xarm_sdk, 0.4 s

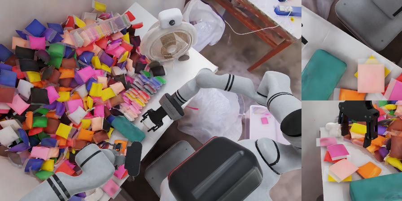R 270 -7 63, 4 78 -62, 100 0 7, 48. L 234 163 101, -1 0 -100, -71 70 0, 63. Camera 180 42 849, 21 -16 -97, -61 -79 0
right.set_servo_cartesian([270.0, -7.0, 63.3, 173.2, -51.2, 95.4])
right.set_gripper_position(629)
left.set_servo_cartesian([234.0, 163.3, 101.1, 179.9, -0.5, -134.6])
left.set_gripper_position(834)

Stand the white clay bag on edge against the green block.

right.set_servo_cartesian([271.1, -2.5, 60.0, 176.2, -42.1, 100.7])
right.set_gripper_position(372)
left.set_servo_cartesian([233.9, 163.5, 101.1, 179.9, -0.5, -134.6])
left.set_gripper_position(848)
